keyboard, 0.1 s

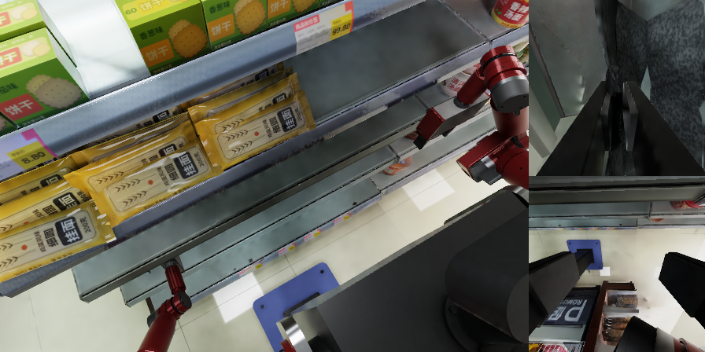R 462 746 464, 0 100 -2, 88 1 47, 78. L -356 1044 282, -46 31 84, 14 95 -27, 9. Camera 1173, 0 91 42, 100 0 0

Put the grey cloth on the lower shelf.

L> x9
